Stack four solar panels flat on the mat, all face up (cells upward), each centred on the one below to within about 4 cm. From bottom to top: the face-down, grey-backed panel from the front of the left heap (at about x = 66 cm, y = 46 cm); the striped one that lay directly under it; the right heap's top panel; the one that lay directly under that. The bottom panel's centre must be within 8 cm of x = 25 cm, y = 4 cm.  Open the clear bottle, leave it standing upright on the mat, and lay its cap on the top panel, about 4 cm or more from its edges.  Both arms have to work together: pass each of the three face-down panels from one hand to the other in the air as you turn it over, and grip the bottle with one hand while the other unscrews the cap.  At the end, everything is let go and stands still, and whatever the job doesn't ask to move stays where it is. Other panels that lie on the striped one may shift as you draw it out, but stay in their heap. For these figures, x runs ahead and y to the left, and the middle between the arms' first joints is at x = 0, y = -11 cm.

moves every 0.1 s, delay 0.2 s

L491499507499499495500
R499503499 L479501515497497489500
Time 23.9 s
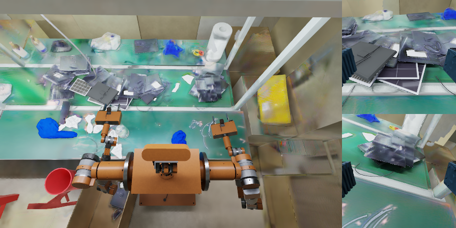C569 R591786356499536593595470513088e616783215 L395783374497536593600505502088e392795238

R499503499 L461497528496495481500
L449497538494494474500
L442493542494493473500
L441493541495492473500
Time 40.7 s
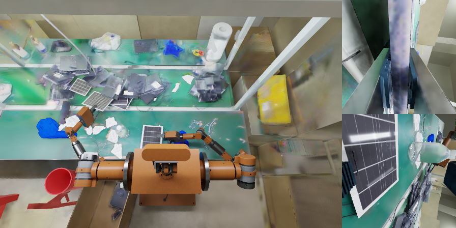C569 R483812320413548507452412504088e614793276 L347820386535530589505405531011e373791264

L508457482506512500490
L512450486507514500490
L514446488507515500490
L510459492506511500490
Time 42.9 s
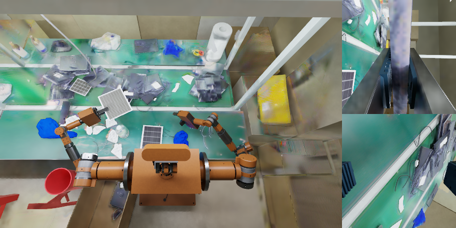C569 R517799359442569543440427534088e619787290 L398765357586507550507400503011e368789256

R549505525520519501500 L557502466499508500490
R549506524519519502500 L557502465500509500490
R551511521516517505500 L556503466500508500490
R552514519513515509500 L555504467500508501490
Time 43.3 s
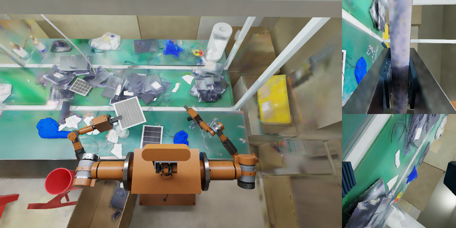C569 R541798375463546581451416525088e625789268 L426767340593509537508400503011e380793246

R555520518509513512500 L549512469499507503490
R555522517507511516500 L543519472498505505490
R557524516505510517500 L534531476497503508490
R556525515504508518500 L527539479497501510490
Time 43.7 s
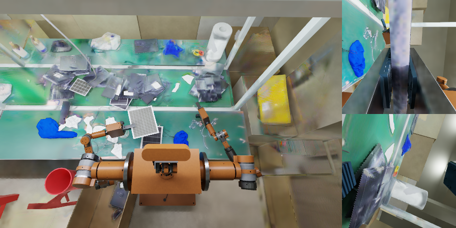C569 R559803383471526592470406518088e626789252 L444771329595513528512401503011e389794239

R543519512503506514500e507496496 L519550482496500512490
R530513508502504509500 L513558485495498515490
R513505503501502504500 L509560487495497516490
R504503501 L508559488495498515490
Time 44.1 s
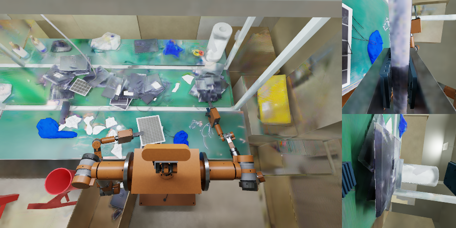C569 R580811389477513596496401513088e629788246 L454794321590534527533406510011e401793228

L506545492497499509490
L504531495499500504490
L501521498499500501514
L500514499499500500512e506499498
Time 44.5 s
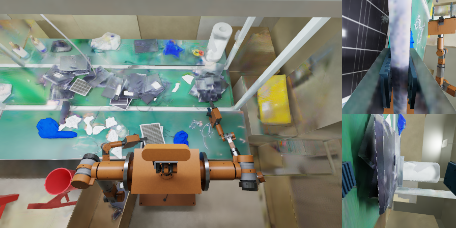C569 R582812389478514596496401514088e629788246 L457814317583549527546413515011e408791221

L500511500500500500535e506499499
L501510500500499500527
L500510500500500500540
L500509500500500500532
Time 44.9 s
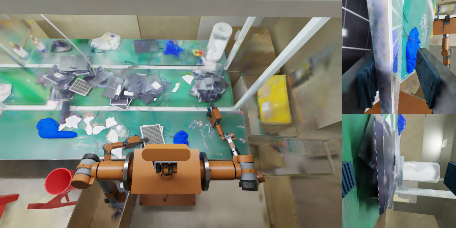C569 R582812389478514596496401514088e629788246 L457818317583548527546412514044e409791221

L500507500500500500531
L500505499500500500519
L500503500500500500506
hold
